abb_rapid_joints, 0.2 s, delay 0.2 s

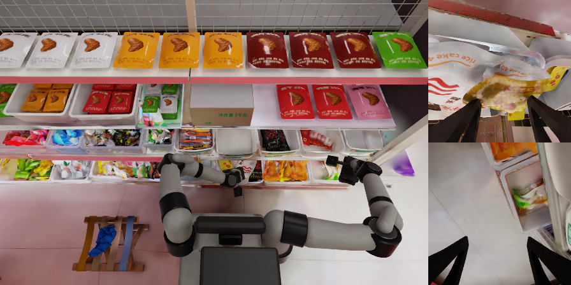R joints -76 94 -86 -90 11 5 -56, 301 -535 540, 11 -4 -99, 91 -39 12, 69. L joints -65 10 -107 -96 -49 28 -68, 363 -27 354, 39 21 -90, -27 96 10, 55. Camera -106 33 1592, 47 2 -88, 2 -100 -1
T_ROB_R: MoveAbsJ [-75.7,93.9,-85.9,-89.7,11.5,5.3,-55.6], vmax, fine, tool0;
T_ROB_R: g_MoveTo 68.8;
T_ROB_L: MoveAbsJ [-64.9,9.7,-106.8,-95.7,-48.7,28.1,-68.5], vmax, fine, tool0;
T_ROB_L: g_MoveTo 55.3;

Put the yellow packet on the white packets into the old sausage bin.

T_ROB_R: g_MoveTo 69.6;
T_ROB_L: MoveAbsJ [-65.8,10.5,-105.9,-97.6,-47.9,26.5,-67.8], vmax, fine, tool0;
T_ROB_L: g_MoveTo 14.6;
